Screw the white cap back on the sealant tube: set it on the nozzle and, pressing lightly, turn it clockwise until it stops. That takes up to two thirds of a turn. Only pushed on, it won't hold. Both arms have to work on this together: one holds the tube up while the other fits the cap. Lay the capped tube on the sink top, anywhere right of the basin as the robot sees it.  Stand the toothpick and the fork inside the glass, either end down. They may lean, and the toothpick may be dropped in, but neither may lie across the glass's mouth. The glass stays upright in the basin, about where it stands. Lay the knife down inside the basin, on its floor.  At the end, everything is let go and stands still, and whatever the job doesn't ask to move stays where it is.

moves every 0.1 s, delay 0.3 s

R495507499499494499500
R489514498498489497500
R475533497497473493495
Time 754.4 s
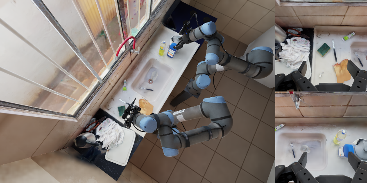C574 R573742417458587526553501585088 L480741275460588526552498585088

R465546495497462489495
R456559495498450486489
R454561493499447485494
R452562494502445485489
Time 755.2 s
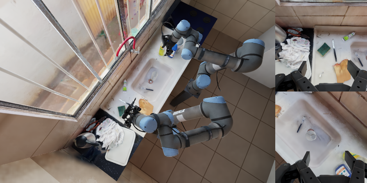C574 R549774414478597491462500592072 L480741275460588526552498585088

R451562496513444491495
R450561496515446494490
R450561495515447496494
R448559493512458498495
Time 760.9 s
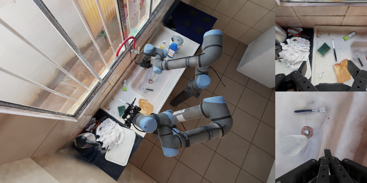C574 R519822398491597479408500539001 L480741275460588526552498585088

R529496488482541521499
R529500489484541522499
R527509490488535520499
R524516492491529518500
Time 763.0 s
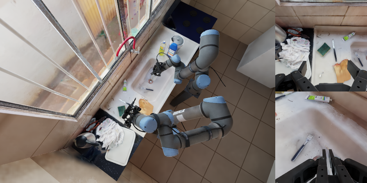C574 R530832387442580482463494593016 L480741275460588526552498585088

R478519496524471465508
R485526499519477472515
R487528499516481477507
R492532501509489486509
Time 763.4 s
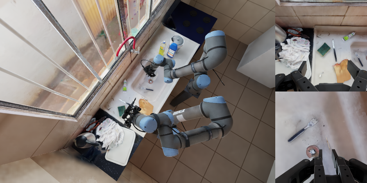C574 R521836386487599497430493571030 L480741275460588526552498585088

R493533500505493492500
R496537502501498497500
R496540502
R497533502
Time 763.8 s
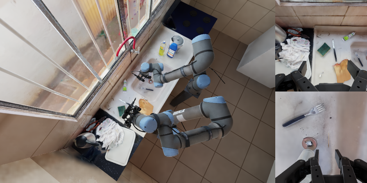C574 R517847386508599510418501557040 L480741275460588526552498585088

R499523501
R500510501
R500505500
hold
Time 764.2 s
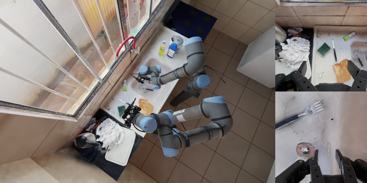C574 R516858386509599511417501556040 L480741275460588526552498585088

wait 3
R500506502500500500491
R500512503500500500491
R501521504500500500486
R501526504500501500494
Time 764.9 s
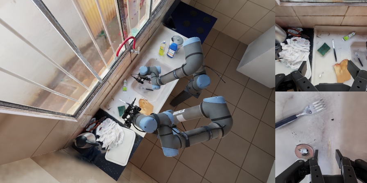C574 R516859386509599511417501556040 L480741275460588526552498585088

R501522503500501500494
R501514501
R501506500
R501506500
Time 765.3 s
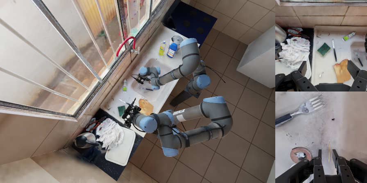C574 R516868388509599511418501557025 L480741275460588526552498585088

R500504500
R500502500
R501500500
hold
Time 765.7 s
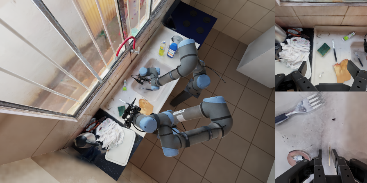C574 R516869388508599511418501557024 L480741275460588526552498585088

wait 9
R502500500500500500475
R502500500500500500475
R502500500500500500476
R501498500500500500493
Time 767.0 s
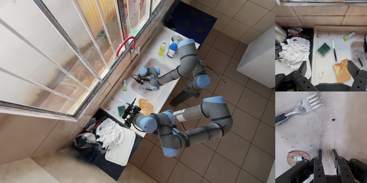C574 R516869388508599511418501557024 L480741275460588526552498585088

R500499499
R501498499
hold
hold
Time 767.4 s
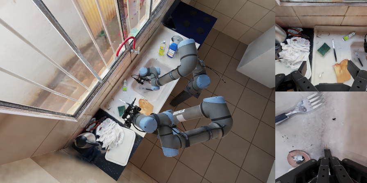C574 R516869388508599511418501557001 L480741275460588526552498585088

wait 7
R500490500
R500480500
R501459499
R501446498
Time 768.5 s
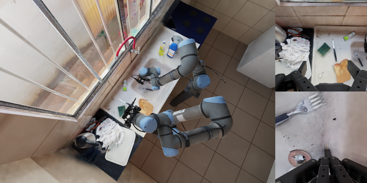C574 R517868387508599511418501557001 L480741275460588526552498585088

R502449498
R502462498
R501483499
R500492499
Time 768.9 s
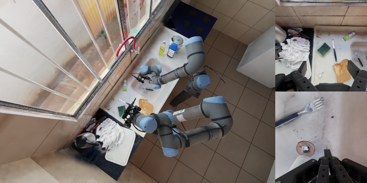C574 R517852387508599511418501557001 L480741275460588526552498585088

hold
hold
R502493501
R506486501
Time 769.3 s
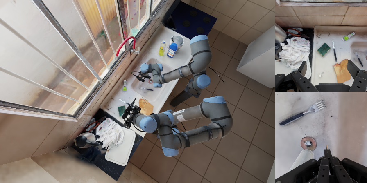C574 R518847387508599511418501557001 L480741275460588526552498585088

R510476501497508503499
R513472502493516505499
R513469502488531512499
R513469502485540517499
R513469502485549524499
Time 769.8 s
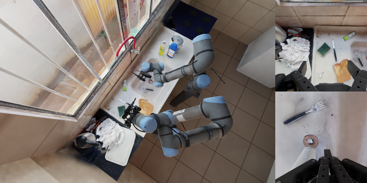C574 R521840387506600507423500564001 L480741275460588526552498585088

R513469503487551526499
R514470503493552529499
R516471504496552529499
R520475505502551529499
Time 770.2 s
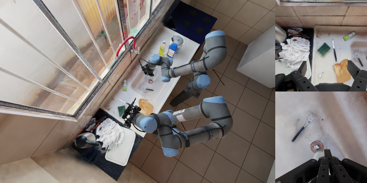C574 R525829387479598493468500595001 L480741275460588526552498585088

R524479507505551529499
R525495507511549526499
R525507508513546523499
R518522505512534516499
